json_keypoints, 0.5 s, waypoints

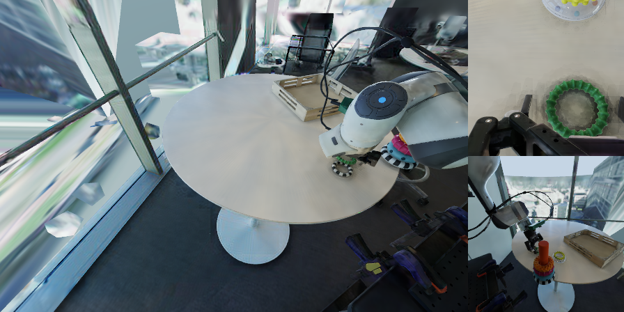R 482 -16 12, 19 -52 -83, -92 -39 3, 88. Camera 282 521 461, 61 -33 -72, -48 -88 1
{"arm": {"points": [458.8, 46.7, 111.6, 531.3, 5.0, 10.1, 432.1, -37.0, 13.7]}}

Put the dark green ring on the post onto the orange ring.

{"arm": {"points": [458.6, 46.1, 114.0, 512.0, -3.0, 12.6, 449.9, -29.2, 15.1]}}
